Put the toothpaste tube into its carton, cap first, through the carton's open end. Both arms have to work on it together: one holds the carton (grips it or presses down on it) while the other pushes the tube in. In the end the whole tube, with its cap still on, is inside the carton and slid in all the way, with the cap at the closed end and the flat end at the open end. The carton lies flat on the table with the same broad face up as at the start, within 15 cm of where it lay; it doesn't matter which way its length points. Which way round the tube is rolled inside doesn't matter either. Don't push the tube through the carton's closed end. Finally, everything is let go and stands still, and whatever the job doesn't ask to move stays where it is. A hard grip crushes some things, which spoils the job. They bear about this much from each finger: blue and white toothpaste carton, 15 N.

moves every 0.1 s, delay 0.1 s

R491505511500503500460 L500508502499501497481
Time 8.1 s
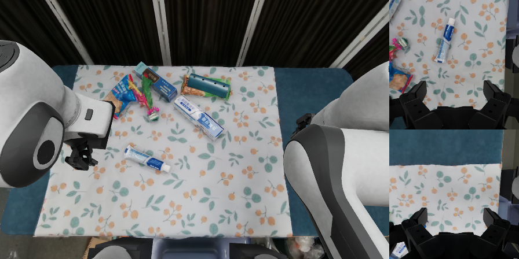C568 R566634284500600499495499400085e557548169 L441633291499600500491500400085e433549173

R482509523500505500460 L500515504498502493481
R476512531500506500460 L499520506498503491484
R486507519500504500460 L499512505499502495494
R488505516500503500460 L501510503499501495500
R483507520500505500460 L502513504499502493500
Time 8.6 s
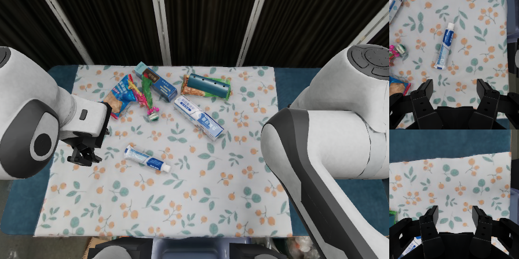C568 R558638294500600500486500401043e557544180 L441639292509600497488498401066e431547178

R476512529500506500460 L499520506498503491500
R486509519500504500467 L499513505499501495500
R488506517500504501478 L501510504499501495500
R484507520500506501487 L502512504499502494500
R477513529500506500500 L499519505498503491500
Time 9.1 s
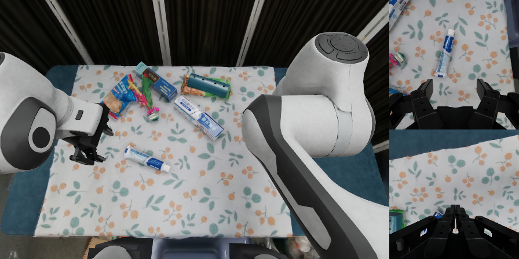C568 R549642305500600500476500403001e557542191 L441647294521598493484497401066e429545185

R485510519500503500500 L499513505499502495500
R488506517500503500500 L500510505499501495500
R485507520500506500500 L501511505499502494500
R477513529500506500499 L499519506497503491500
R486511519500503499499 L499513505499502495500
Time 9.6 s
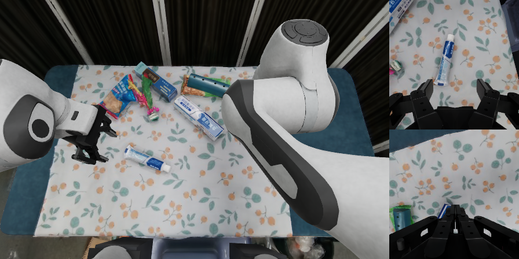C568 R540648317499600500468499405001e556542205 L440655296532594489479496402066e428543194

R489507517500504499499 L501510505499501495500
R485508520500506500499 L501512504499502493500
R478514529500506500499 L499519505498502491500
R487511519500503500499 L499512506499501495500
R489508516500503499499 L501509506499502495500
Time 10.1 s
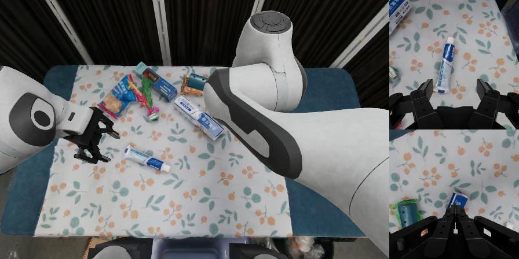C568 R532654327499600500460499408001e556544220 L440662298541590486476496403066e428542206

R485509519500505499499 L500512505498502493500
R477516528500506500499 L498520506497502492500
R486512519500504500499 L499512505499502495500
R490508517500504500499 L502508505499502495500
R486509519500505499499 L500511504499502493500
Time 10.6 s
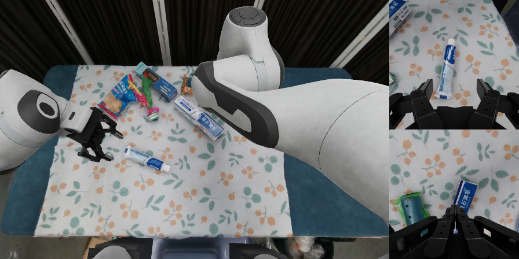C568 R525658336499600500452500412001e555548233 L441668299550585482472496404066e429542219

R478517527500505499499 L498520505498502492500
R486514517500504500499 L499513505499501495500
R489510516500504500499 L500509505499502495500
R488512519500505500499 L500511505499502493500
R479520526500506500499 L498520506498502491500
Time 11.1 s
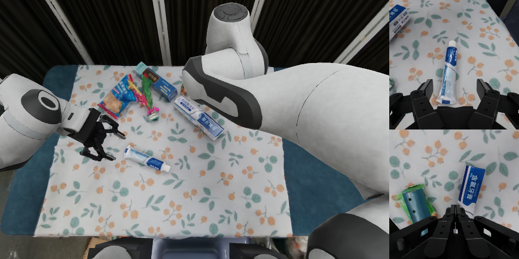C568 R517665346499600500444500417001e553553243 L440675301559578478468497405066e431545230

R488515517500504499499 L498513505499502495500
R491512515500503499499 L499508505499502495500
R488515517500505500499 L500510505499502493500
R483524521500506500499 L498518505497502492500
R489519516500504499499 L498515505498501495500
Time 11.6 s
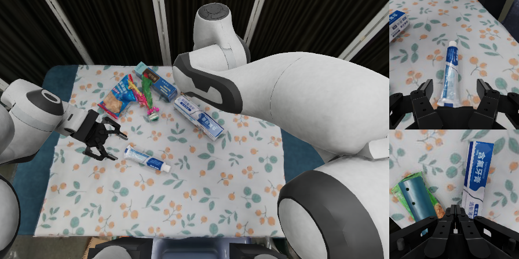C568 R509676356499600500437499423001e551561254 L439683303566570473464498407066e432550244

R495512509500503499499 L501507505499501496500
R497510506500503500499 L500505503500501496500
R496516506500502500499 L499509503499501496500
R496515506501502500499 L499509504499501497500
R497509505 L500505503500501497500
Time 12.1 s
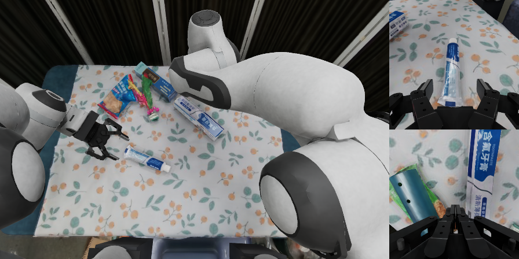C568 R507682359499600500433499426001e548567260 L440687304570565470462499407066e432555253

R497507504500502499499 L500503502
R498507504 L499504501500500498500
R498508504 L500504502499501498500
R498507503500501500499 L500505503
R498506503 L499504503500500498500
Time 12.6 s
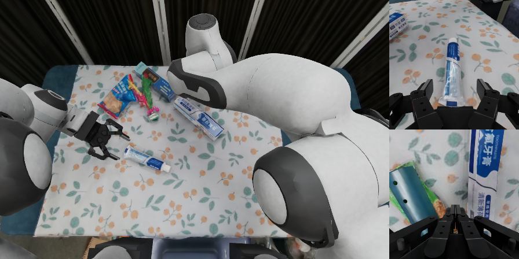C568 R506685360500600500431500427001e547570262 L439689305571563469461499408066e432557257

R498505502
R499502502
hold
hold
hold
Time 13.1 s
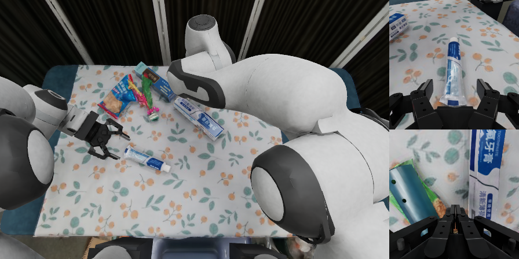C568 R506686361500600500431500428001e547571263 L439690305572562470461500408066e432558258

hold
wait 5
R500515498 L503504499500500500490
R500530497 L506508498500500500490
R500532498 L507509498500501500493
R497520497 L507509498
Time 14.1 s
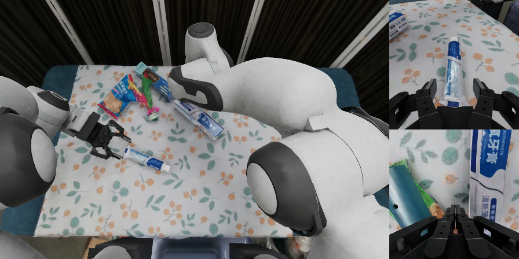C568 R506697360500600499431500427001e546573265 L441692305573561469461500408056e432559259

R494509495 L507509498
R485506487500493500499 L508512498
R479505483501486500499 L509514497
R477500481501483501499 L508513498
R481498481500483500499 L507512497
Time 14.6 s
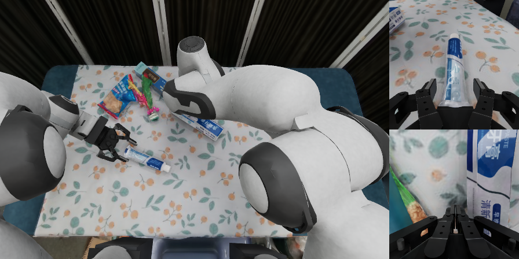C568 R497700354500600500445500417001e544574265 L445698304573561469461500408056e433561262

R486498481500484500499 L507512497
R485500480500483500499 L508513497
R485499478500483501499 L505508499
R487499478500483501499 L501503500
R490499478500483501499 L500499500500500500460
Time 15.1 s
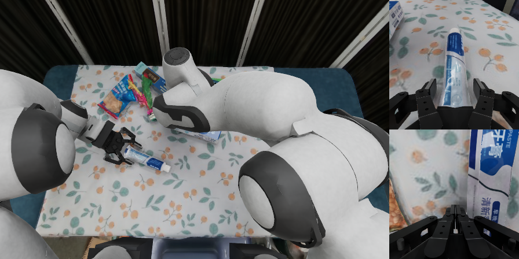C568 R489699344500600500474500403001e542571262 L448702303572562469461500408056e434563264

R491499476500484501499 L501500499500500500460
R492499477500485500499 L502501498500500500460
R495499480500487500499 L501501499500500501460
R496500484500490501499 L500501499500500501466
R499500491500495501499 L500501499500500501467
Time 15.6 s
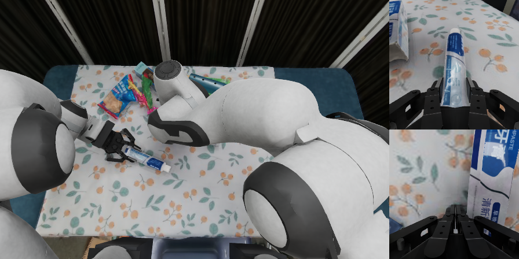C568 R485699334500600500500500400001e543567259 L448702303573561469461500408034e434563264

R500499493500496501499 L500501499501501501467
R499499492500494500499
R499499490500494500499
R499499491500495500499
R500499492500495501499
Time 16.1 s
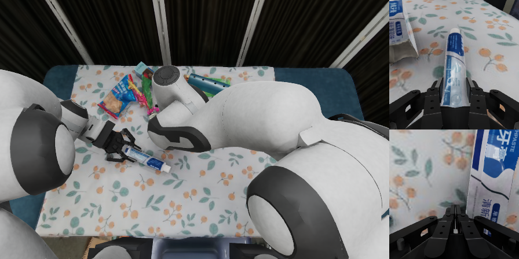C568 R485699330501600500510500401001e543566257 L448702302572562469460500408034e434563264

R499499491500495501499
R500500492500496501499
R500500495
hold
hold
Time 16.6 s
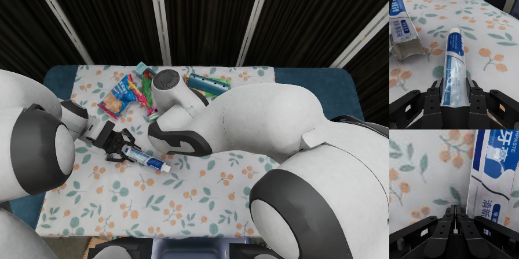C568 R484699328500600500514500401001e543565257 L448702302572562469460500408034e434563264

hold
hold
hold
hold
hold
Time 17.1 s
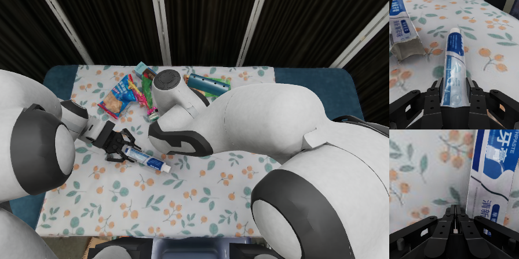C568 R484699328500600500514500401001e544564256 L448702302572562469460500408034e434563264

R500485503 L493498501500497500490
R500471507 L485495501500495500490
R500469506 L483494502500495500490
R505479497 L484491504500493499490
R511487489 L485490507500490499490
R519489484 L481490510501488499490
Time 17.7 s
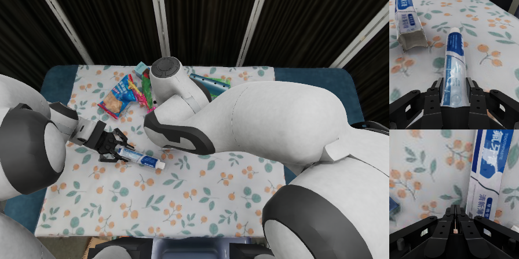C568 R487688328500600500515500401001e546559251 L440701304575563478472499404034e431562263

R520491481 L480491511501487499490
R517503481 L487494514500488498490
R514508485 L491497514501490499490
R511507489 L493498513501491499490
R505502494 L496498509500495499490
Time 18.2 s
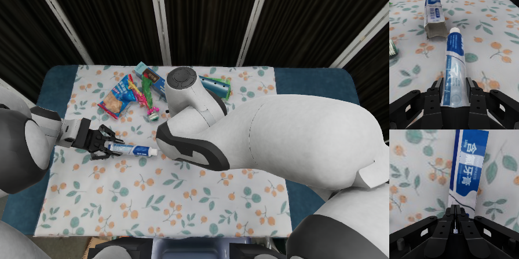C568 R496688320500600500515500401001e549554244 L432699310578563494493500400034e427561261

R503503496 L501499506500496499490
R502506497 L503500508500495499490
R504508496 L503501508501495499490
R503507498 L503500506501496499490
R503506499 L502500507501496499490
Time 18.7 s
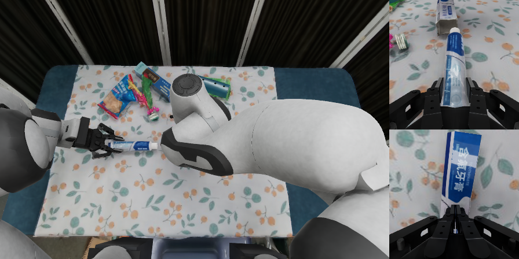C568 R498690318500600500515500401001e550554244 L433701312578563500500499400034e427562262

R503507498 L502499507501496499490
R503507498 L502500507500496499490
R502505499 L502499505
L501498504
L500497503
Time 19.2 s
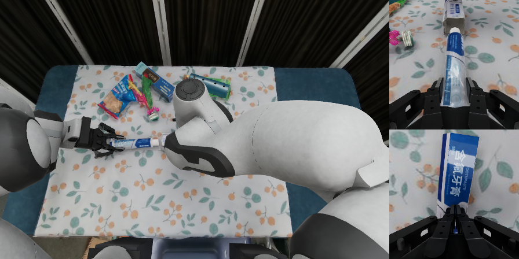C568 R499692316499600500515500401001e550554244 L434701314578563503505499400034e427562262

L500497503
L500497502
L500497502
L500497502
L500498501
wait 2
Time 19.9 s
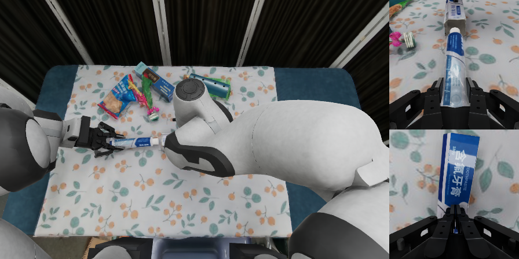C568 R499692317500600500515500401001e550554244 L433701314578562504505500400034e428562262

hold
L510500502
R500502500 L521500503500501500490
L533501503
L536501502
L524500500
L522500500
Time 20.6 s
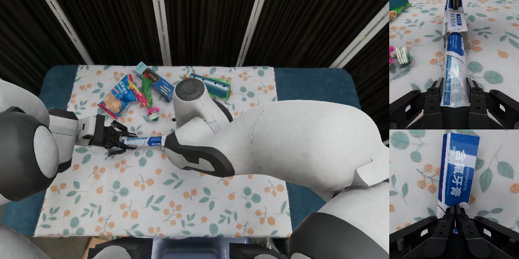C568 R499692317500600500515500401001e550554244 L448701315579562503504499400034e432560261

L527500502
L529501502
L528502501
L524500502
L521501501
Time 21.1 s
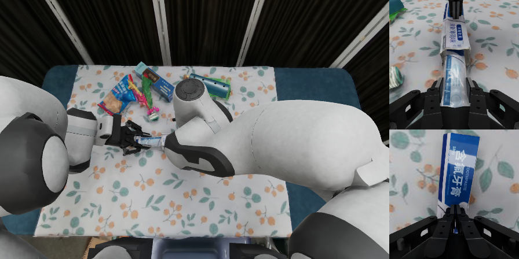C568 R499692317500600500515500401001e550554244 L461700316579561503504500400034e436559260

L517503501
L507503500500500500527
L503502500500500500527
L499500500500500500527
L496500500500500500519
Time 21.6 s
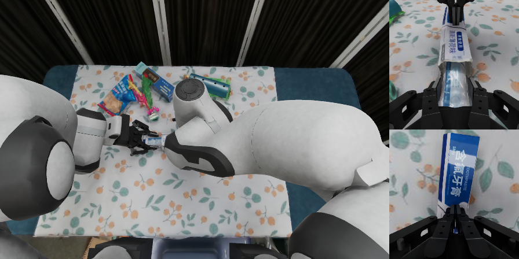C568 R499692317500600500515500401001e550554244 L466701316579562503504500400050e436559260

L482497499501500495510
L471495498501501490500
L466496498500501489500
L483501500500501495500
L493503501500501496500
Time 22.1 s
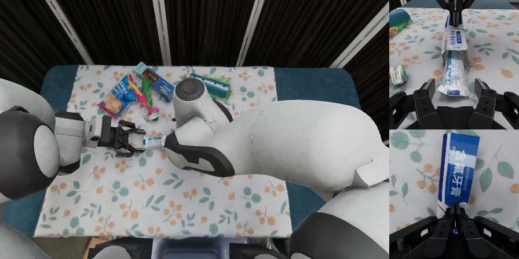C568 R499692317500600500515500401001e550554244 L453698316586551504505500400060e430562263

L493503500500501494500
L483503500500500492500
L483503499500500494500
L492502499500501496500
L498502500
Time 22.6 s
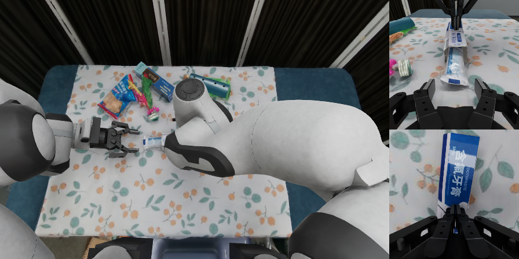C568 R499692317500600500515500401001e550554244 L449699315591542504505500400060e424568267

L496505500500501496460
L495506499500501493460
L495509499500501491460
L496509500501501492460
L499505501501501496462
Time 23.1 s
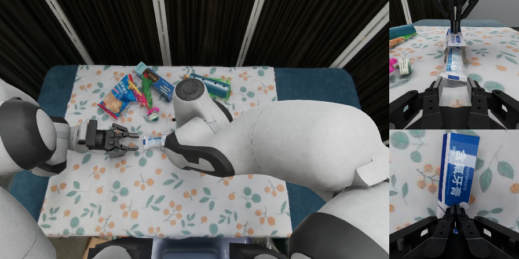C568 R499692317500600500515500401001e550554244 L447701315595530504504500400029e421573271

L500503500500501499472
L501501499499501501481
L500502499499500501490
hold
hold
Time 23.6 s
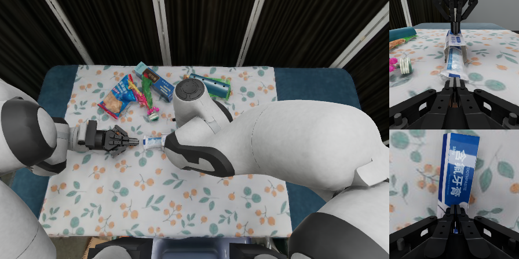C568 R499692317500600500515500401001e550554244 L447701315595530504504500400001e420575273

hold
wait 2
L512501500
L522501501
L533501501
L535500502
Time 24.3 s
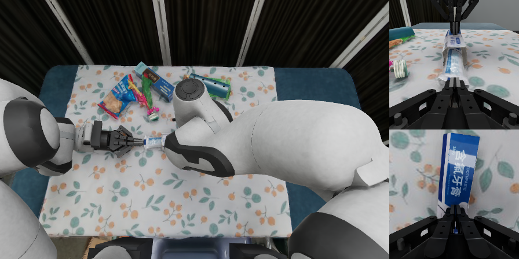C568 R499692317500600500515500401001e550554244 L455702315595530503503500400001e422574273

L524500501
L522500501
L522500502
L526500501
L516501501
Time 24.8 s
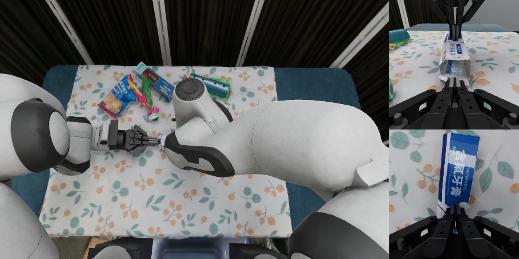C568 R499692317500600500515500401001e550554244 L469702316595530503503500400001e427573272

L510500501
L508499501
L513499500
L511500500
L508500501
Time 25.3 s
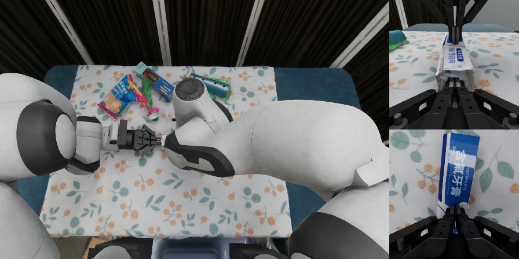C568 R499692317500600500515500401001e550554244 L474702316595530503504500400001e430572272

L506500501
L507500501
L508500500
L507499500
L504499500
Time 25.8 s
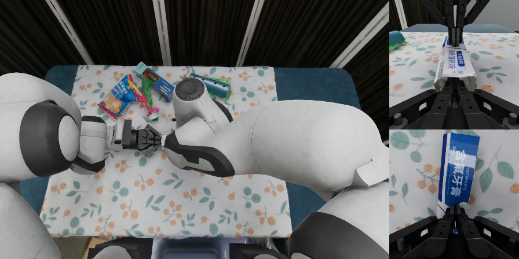C568 R499692317500600500515500401001e550554244 L477702316595530503504500400001e431572272

hold
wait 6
L486500499
L471499499
L459499499
R500490500 L460494499
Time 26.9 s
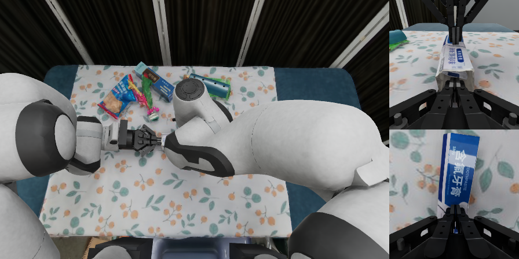C568 R499692317500600500515500401001e550553243 L468701316595530504505500400001e428571271

R500478500 L466492498
R500470499 L470490498
R501479498 L479493498
R501472498500500500540 L483481498500501499540
R501457499500500500540 L483468498500501500540
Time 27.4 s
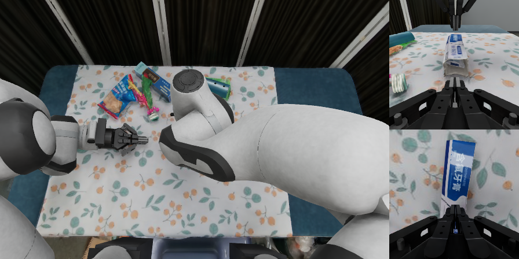C568 R498683317500600500514500401004e550550237 L456696316596529504504500400004e422569269

R501462498499500500540 L484473499500500501540
R500486495499500500540 L491491497500500501540
R501509498499500501540 L501508496499501499540
R502504501500500501540 L501506500500500500540
R501496500500500500540 L496500502501499500540
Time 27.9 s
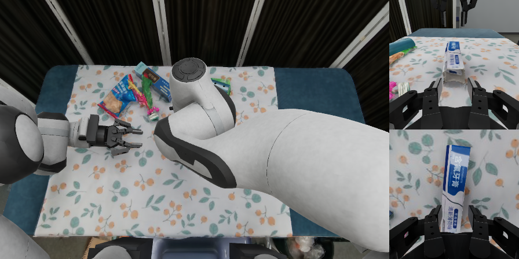C568 R498674317499600500514500401051e550548232 L453689316596529503503500400048e422565265

R501497498500500500534 L496499500500500500537
R500500498500500500525 L498501498500500500528
R500500500500500500516 L499501500500500500519
R500500500500500500507 L499501500500500500510
hold
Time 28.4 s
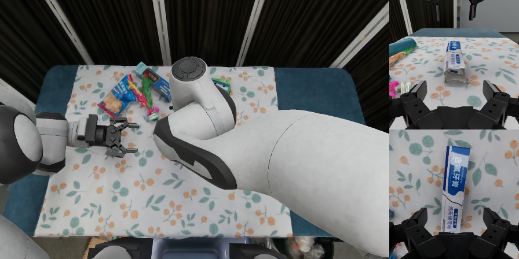C568 R499673317500600500514500401085e550547231 L452689315595530504504500400085e422565265

hold
hold
hold
hold
hold
